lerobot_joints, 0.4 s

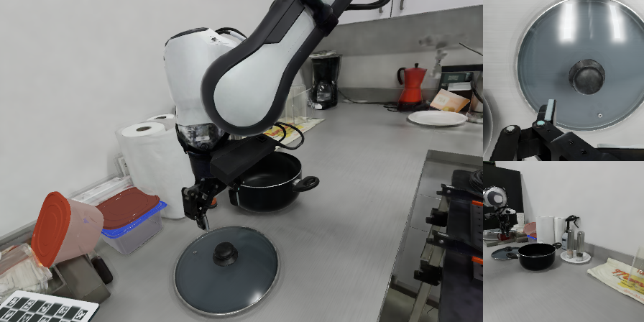R joints 32 34 -1 -103 -1 137 33, 565 336 151, 0 0 -100, 1 100 0, 84. Camera 248 597 473, 61 -66 -44, -77 -63 -12
{"j1.pos": 31.7, "j2.pos": 34.2, "j3.pos": -1.2, "j4.pos": -103.0, "j5.pos": -1.4, "j6.pos": 137.1, "j7.pos": 32.9, "grip.pos": 100}

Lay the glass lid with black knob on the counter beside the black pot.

{"j1.pos": 31.7, "j2.pos": 34.7, "j3.pos": -1.2, "j4.pos": -102.4, "j5.pos": -1.3, "j6.pos": 137.2, "j7.pos": 32.9, "grip.pos": 100}
